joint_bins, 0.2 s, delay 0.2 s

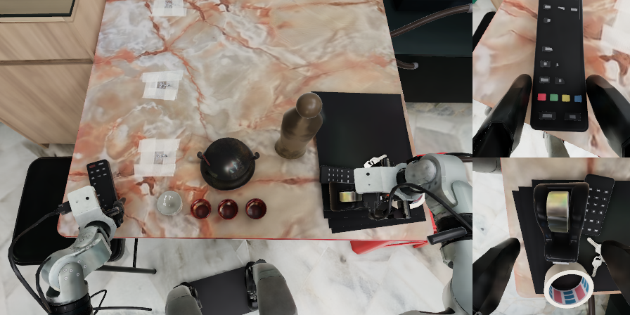R joints -53 -99 65 23 30 -7 74, 231 -357 450, 9 12 -99, 97 -25 5, 74. L joints -33 37 -1 -1 -82 70 53, 363 214 381, 63 9 -77, 14 -99 0, 51. Camera 144 -33 1080, 35 -9 -93, -25 -97 0

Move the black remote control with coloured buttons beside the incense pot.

128 128 128 128 128 128 128 255 126 146 116 122 137 134 85 33
